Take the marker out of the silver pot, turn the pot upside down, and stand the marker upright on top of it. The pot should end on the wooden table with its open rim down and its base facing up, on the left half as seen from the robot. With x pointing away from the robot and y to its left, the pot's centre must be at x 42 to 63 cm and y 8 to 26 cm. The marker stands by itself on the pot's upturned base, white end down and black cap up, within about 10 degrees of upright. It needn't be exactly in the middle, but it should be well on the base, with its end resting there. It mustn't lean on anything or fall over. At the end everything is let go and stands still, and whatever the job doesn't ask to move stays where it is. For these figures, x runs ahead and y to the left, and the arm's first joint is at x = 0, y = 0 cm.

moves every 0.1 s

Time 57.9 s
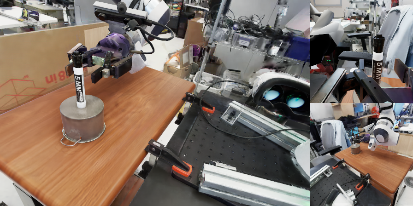C534 R469543331471508405404500529054e563448369

R511493531
R512492531
R510494524
R509496519499498497500
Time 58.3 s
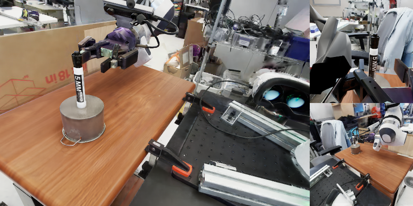C534 R472541341470508405405498530054e566448371

R507497514499498497500
R507497512499498497500
R506497511499498497500
R507497511499498496500
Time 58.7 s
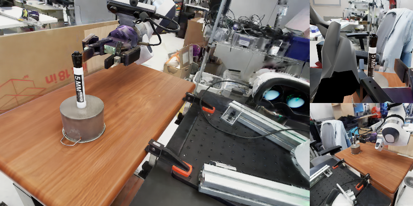C534 R473540344470508405405497530054e567448372

R506498509499498496500
R506498509499498497500
R506498509499498497500
R506498507499498497500
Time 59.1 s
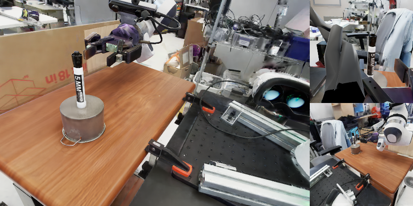C534 R473540347470508405405497530054e568449372

R505499505499498496500
R505499503499498496500
R504499502499498496500
R504499501499498497500
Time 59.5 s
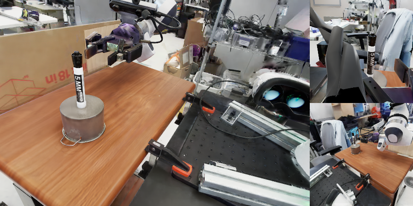C534 R474540348470508405405498530054e568449373

R504499501499498497500
R503500501500498497500
hold
hold
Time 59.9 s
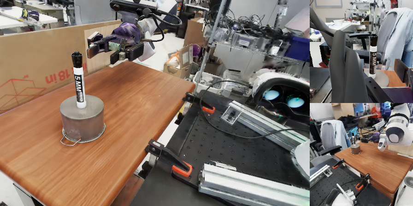C534 R475539348472508404404500529054e568449373

R499501498
R499501498
hold
hold
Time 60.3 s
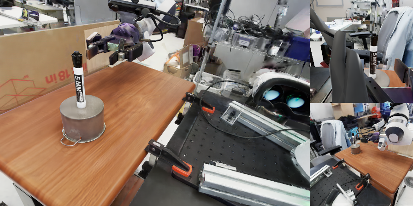C534 R475540348473508404404501528054e567449372

hold
hold
hold
hold
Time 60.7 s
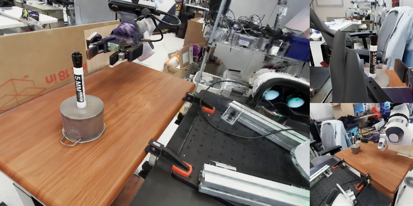C534 R475540348472509404404501528054e567449372

hold
hold
hold
hold
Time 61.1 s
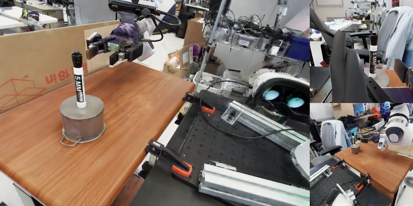C534 R475540348472509404404501528054e567449372

hold
hold
hold
hold
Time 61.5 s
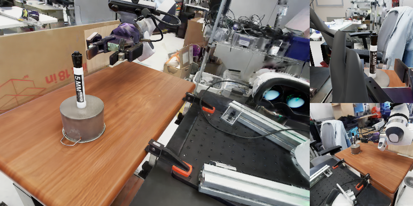C534 R475540348472509404404501528054e567449372

done
